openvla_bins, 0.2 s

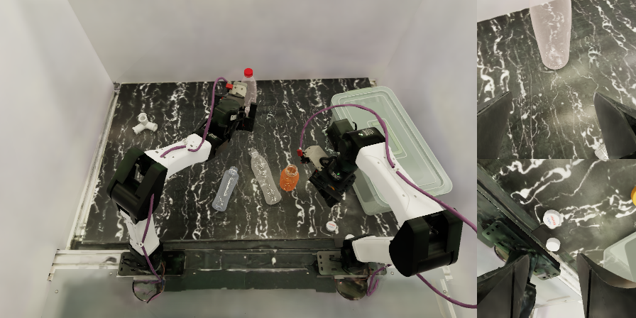R 279 110 859, -19 53 83, 61 -59 52, 51. L -2 -161 986, 27 -63 73, 96 26 -12, 86. Camera 944, -2 -50 -86

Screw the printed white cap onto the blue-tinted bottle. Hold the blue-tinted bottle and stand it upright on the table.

130 135 130 130 128 119 154 123 144 118 111 125 133 236
